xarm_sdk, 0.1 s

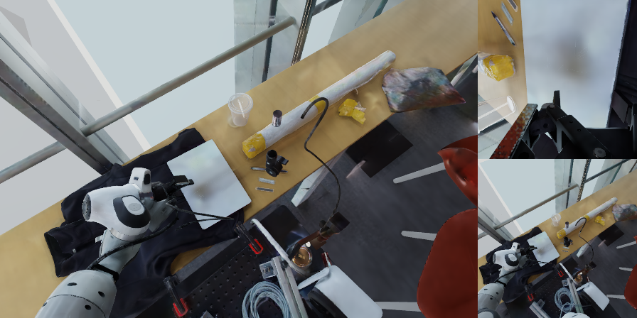R 593 -43 43, -2 -71 -70, 3 70 -71, 65. Camera 231 -21 967, 34 -24 -91, -57 -82 0
arm.set_servo_cartesian([592.7, -42.7, 43.2, -134.7, 0.1, 178.0])
arm.set_gripper_position(630)

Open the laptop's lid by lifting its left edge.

arm.set_servo_cartesian([590.9, -46.8, 57.5, -135.1, -0.2, 177.6])
arm.set_gripper_position(624)
